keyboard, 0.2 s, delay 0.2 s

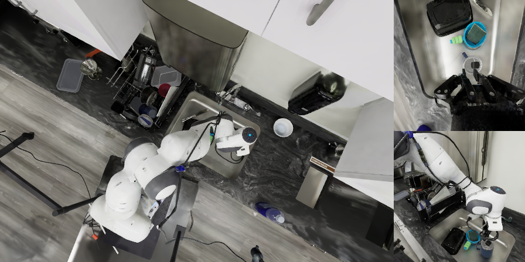R 208 1146 129, -5 100 3, 56 0 83, 30. Camera 1346, 0 99 16, 100 0 0

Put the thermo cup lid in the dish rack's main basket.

> d2 r1 s1 k1 q1 l1
